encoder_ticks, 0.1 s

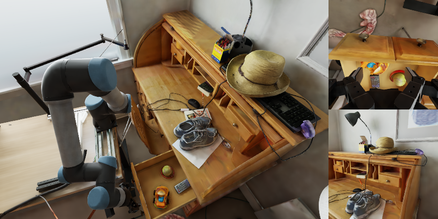R joints -289 -63 117 -134 -69 64, 50 -524 201, 39 4 -92, -9 100 1, 76. Camera 113 -748 1139, 25 58 -78, 92 -40 0
-1245,1331,3384,526,1259,2771,76

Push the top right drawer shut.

-1276,1412,3347,502,1269,2730,76
